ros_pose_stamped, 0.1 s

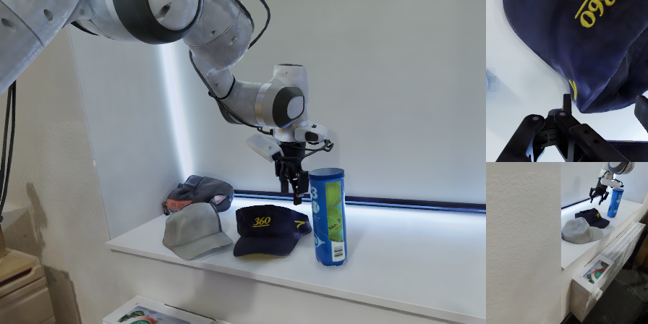R 753 45 118, 12 17 -98, 48 85 21, 66. Camera 21 -444 390, 74 65 -18, 64 -76 -11
pose: {position: {x: 0.7534, y: 0.0449, z: 0.1184}, orientation: {x: 0.251, y: 0.962, z: 0.099, w: 0.035}}
gripper: {position: 0.0655}

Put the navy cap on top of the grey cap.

pose: {position: {x: 0.7621, y: 0.0460, z: 0.0900}, orientation: {x: 0.257, y: 0.960, z: 0.108, w: 0.032}}
gripper: {position: 0.0663}
